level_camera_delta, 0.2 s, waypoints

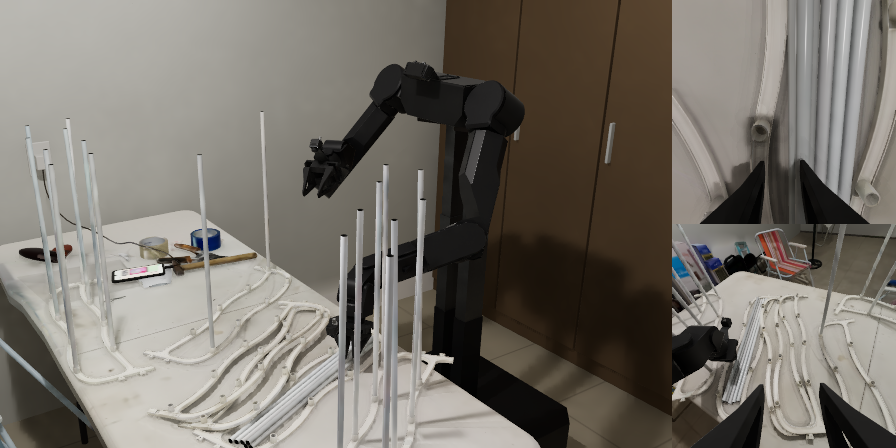R -63 564 1789, -37 47 -80, -89 5 45, 42. L 34 884 1486, -9 98 -20, -84 3 54, 27. Camera 921, 0 34 94, 100 0 0

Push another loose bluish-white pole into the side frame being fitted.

R499488503497500502500 L486492505501500504501
